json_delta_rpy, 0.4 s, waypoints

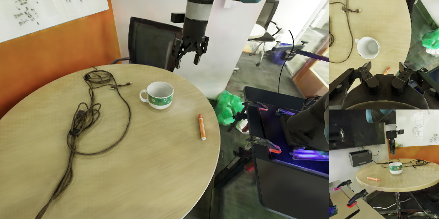R 502 -51 201, 2 3 -100, -67 -74 -3, 85. Camera 442 453 454, 18 -67 -72, -95 -31 5

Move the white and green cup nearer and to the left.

{"arm": {"position": {"x": 47.0, "y": -1.5, "z": -88.0}, "rotation": {"roll": 1.0, "pitch": -1.1, "yaw": 0.0}}}
